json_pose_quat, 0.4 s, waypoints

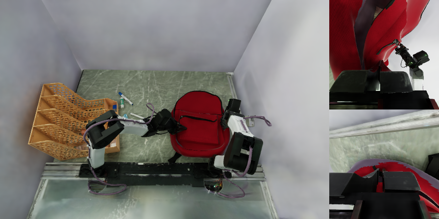R 275 -421 62, 31 -47 -83, -94 -1 -34, 9. L 225 -156 88, 35 -78 -52, 43 -36 83, 0. Camera -185 -18 960, 52 -2 -85, 0 -100 3
{"right": {"position": [0.275, -0.421, 0.062], "rotation": [0.049, 0.647, -0.703, 0.290], "gripper": 0.009}, "left": {"position": [0.225, -0.156, 0.088], "rotation": [0.487, 0.823, 0.289, 0.042], "gripper": 0.000}}

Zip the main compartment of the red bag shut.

{"right": {"position": [0.273, -0.422, 0.060], "rotation": [0.052, 0.646, -0.705, 0.289], "gripper": 0.021}, "left": {"position": [0.219, -0.141, 0.063], "rotation": [0.442, 0.846, 0.297, 0.038]}}
